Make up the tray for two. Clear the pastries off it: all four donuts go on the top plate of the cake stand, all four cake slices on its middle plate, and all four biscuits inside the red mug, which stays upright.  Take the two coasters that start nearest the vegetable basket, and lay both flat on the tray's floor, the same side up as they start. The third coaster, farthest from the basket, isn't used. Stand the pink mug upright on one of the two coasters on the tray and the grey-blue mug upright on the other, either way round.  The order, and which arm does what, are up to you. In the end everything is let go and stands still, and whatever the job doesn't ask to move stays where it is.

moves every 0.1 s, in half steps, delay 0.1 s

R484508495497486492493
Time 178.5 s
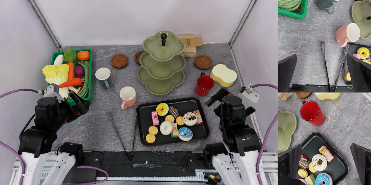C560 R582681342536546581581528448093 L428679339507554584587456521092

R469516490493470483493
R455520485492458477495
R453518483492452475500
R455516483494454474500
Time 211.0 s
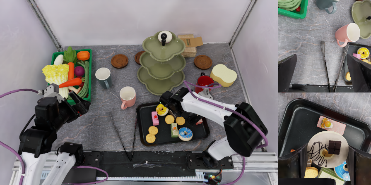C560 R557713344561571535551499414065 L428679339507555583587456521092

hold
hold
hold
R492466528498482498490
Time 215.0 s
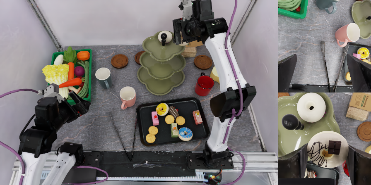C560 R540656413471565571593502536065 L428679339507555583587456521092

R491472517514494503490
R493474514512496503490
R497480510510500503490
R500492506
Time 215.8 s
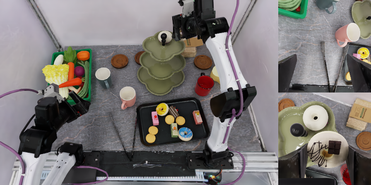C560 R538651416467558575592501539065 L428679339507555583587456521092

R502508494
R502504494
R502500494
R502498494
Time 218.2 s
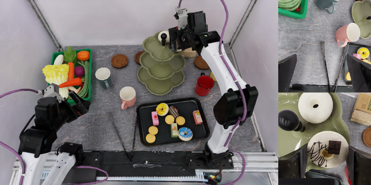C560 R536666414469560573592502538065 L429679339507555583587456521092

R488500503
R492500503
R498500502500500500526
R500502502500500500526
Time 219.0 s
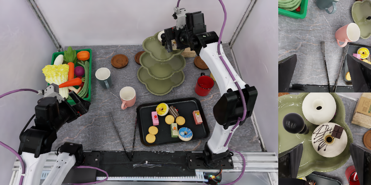C560 R534665415468559574592501539089 L429679339507555583587456521092

R502504500
R502504500
R502504500
R502504500
R502504500
R502504500
R502504500
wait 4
R507482492494500500500
R515464485490500497500
R520432475498506500500
R520412469508510503500
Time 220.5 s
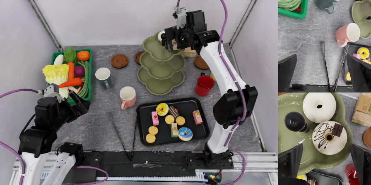C560 R535660414468559574592501539089 L429679339507555583587456521092

R508450442512514505500
R495474420514516507500
R489486421516514507500
R475490430518512507500
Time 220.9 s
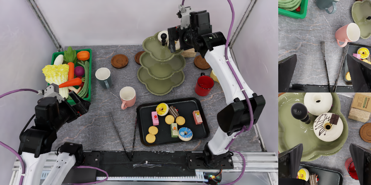C560 R537658402472557577594501534089 L429679339507555583587456521092

R474500446518512507500
R478524442512514507500
R485518461508510505500
R485512461510512507500
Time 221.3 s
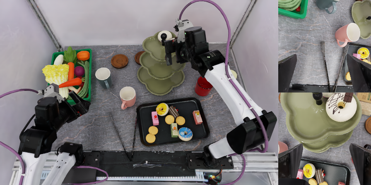C560 R533663391474554580595500531089 L429679339507555583587456521092

R485512459512512507500
R480532441510514507500
R485518457510510507500
R487514461512512507460
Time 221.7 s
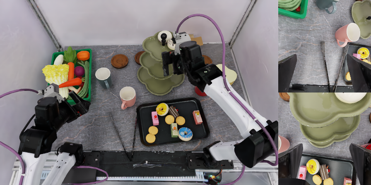C560 R530668381475552581596500529089 L429679339507555583587456521092

R488520463512514507460
R484540447510514507470
R487528459506512504500
R490522463508514507500
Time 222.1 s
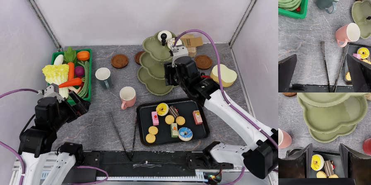C560 R527674373476550583596500527050 L429679339507555583587456521092

R490524463510516507500
R486544445508516507500
R491532459506514504500
R492528463508516507500
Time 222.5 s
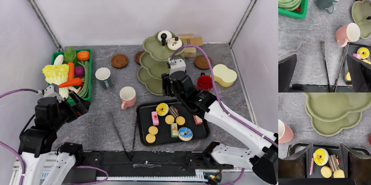C560 R525679366478548585597500525050 L429679339507555583587456521092

R495530462509518509500
R490546445508518507500
R493532457506514506500
R494528464508516507500
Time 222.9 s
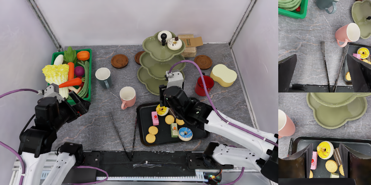C560 R522687356479546586597501523050 L429679339507555583587456521092

R497532462508518507500
R492548445508516505500
R493536457506512504500
R495538462506512502500
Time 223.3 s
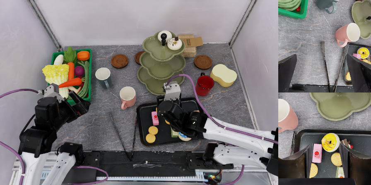C560 R520692349480544587598503521050 L429679339507555583587456521092

R493540461506510500500
R486552447504506496500
R487548451504504494500
R494546464504508494500
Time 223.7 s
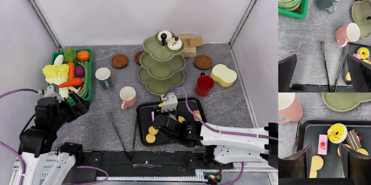C560 R516698341478543588597504523050 L429679339507555583587456521092

R506546474505510492500
R508546476505508492500
R509542481505508490500
R511528489505508490500
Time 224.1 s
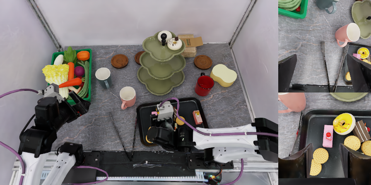C560 R513706335478543587597504523050 L429679339507555583587456521092

R512522501507508492500
R514520507507508492500
R515522511507506492500
R511522513507506492500
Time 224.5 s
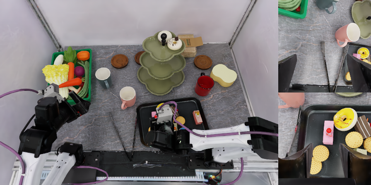C560 R513709334479543587597503522050 L429679339507555583587456521092

R509520513507506492500
R507520513507504492500
R509518515507504490500
R513514513505504490500
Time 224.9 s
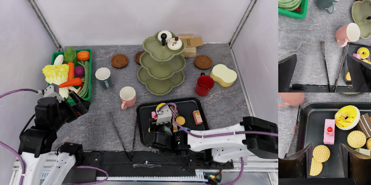C560 R513712334478543588597504522050 L429679339507555583587456521092

R511506511505504490500
R512504507505502490500
R512506507505502490500
R514506507505502488500
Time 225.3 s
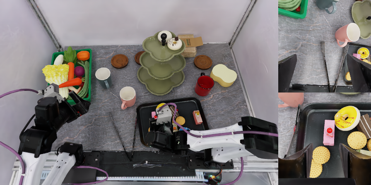C560 R513712335478542588597504522050 L429679339507555583587456521092

R512506505505504490500
R512504505503504492500
R510500505502504494500
R506498502
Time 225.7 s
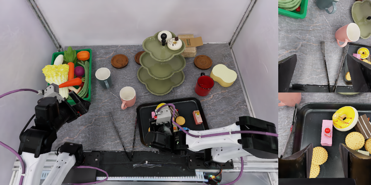C560 R514713336480542589598501521050 L429679339507555583587456521092

R504498500
hold
hold
R496496500
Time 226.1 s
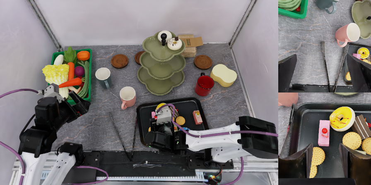C560 R515713336482542589598498520050 L429679339507555583587456521092

R494496500
R492494499
R492494499
R492494499
R494496500
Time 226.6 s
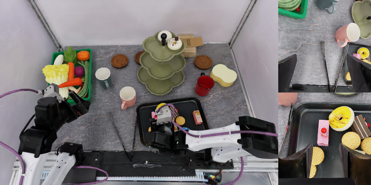C560 R515713336482542589598498520050 L429679339507555583587456521092

hold
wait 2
R483522511500506504500
R473540520500510506500
R470540522501510508500
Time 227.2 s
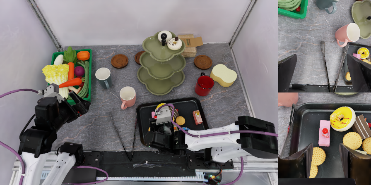C560 R513715336484542589598498519049 L429679339507555583587456521092

R476536524501508510500
R482524523503504512500
R489518521503502512500
R497528518
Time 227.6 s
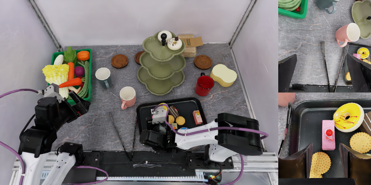C560 R510721340487542590599500514049 L429679339507555583587456521092

R503530514
R505530512
R505530510498496496500
R504528506498494496500
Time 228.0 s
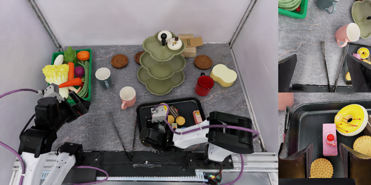C560 R510724343488540591599501513049 L429679339507555583587456521092

R504530504496494496500
R504532500496494498500
R506532498496494498500
R506526496496494498500
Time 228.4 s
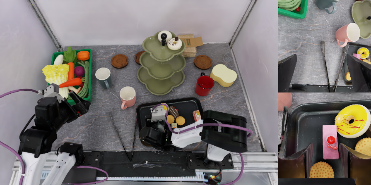C560 R510726344488540591599501512049 L429679339507555583587456521092

R506520496496494498500
R506514496496494498500
R508516495496494496500
R510516495494494496500
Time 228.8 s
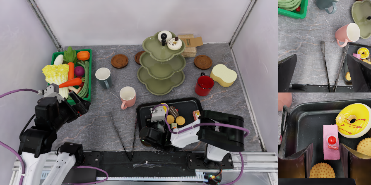C560 R509726344488539591599502512049 L429679339507555583587456521092

R511516493494494496500
R510514495496494496500
R504508496
hold
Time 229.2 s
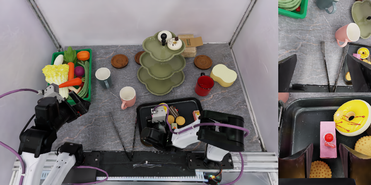C560 R511729343487542590599499515049 L429679339507555583587456521092

R496498500
hold
hold
hold
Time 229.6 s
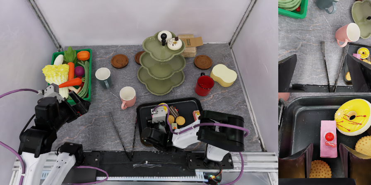C560 R511729343486542590599500516049 L429679339507555583587456521092

R500498500500502500461
R500498500500502500461
R500498500500502500472
R500498500500500500486
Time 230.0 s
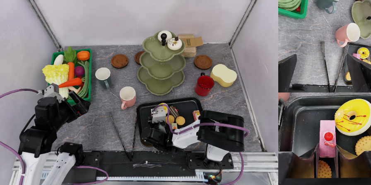C560 R511729343486542590599500516025 L429679339507555583587456521092

R500498500500500500486
R500498500500500500486
R500486500500500502490
R500476500502500506490
R506462498500500500490
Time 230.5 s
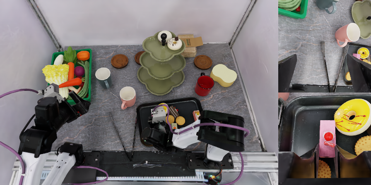C560 R511728343486542590599499516024 L429679339507555583587456521092

R514452497498500494490
R504430500498502494490
R488408503500502498490
R486428505
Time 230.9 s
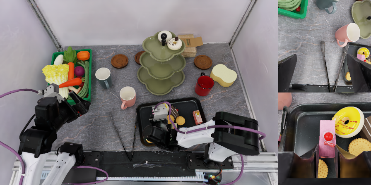C560 R512720343486542590599500516024 L429679339507555583587456521092

R496460502
R510496499498500494490
R508504499498500494490
hold
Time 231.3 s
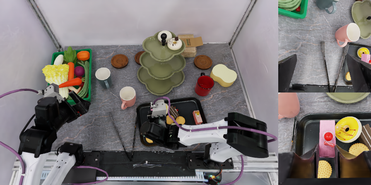C560 R510713344486542590599500516024 L429679339507555583587456521092

hold
hold
hold
R498496502
